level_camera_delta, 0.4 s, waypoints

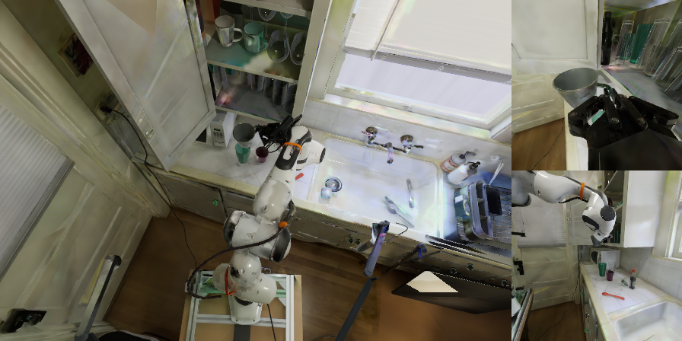R 26 1080 769, -76 28 59, 61 -1 79, 14. Camera 1493, 1 89 45, 100 -1 0

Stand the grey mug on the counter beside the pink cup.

R557670487501492503487
